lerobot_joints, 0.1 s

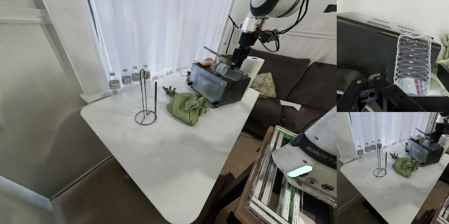R joints -17 -11 -14 -140 -4 130 -23, 399 -236 265, 0 0 -100, 8 100 0, 74. Camera 199 505 457, 53 -57 -63, -70 -72 6
{"j1.pos": -16.7, "j2.pos": -11.3, "j3.pos": -13.8, "j4.pos": -139.8, "j5.pos": -3.7, "j6.pos": 130.3, "j7.pos": -22.7, "grip.pos": 84}

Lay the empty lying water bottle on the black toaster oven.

{"j1.pos": -16.6, "j2.pos": -16.9, "j3.pos": -12.2, "j4.pos": -137.5, "j5.pos": -4.6, "j6.pos": 122.4, "j7.pos": -20.0, "grip.pos": 84}
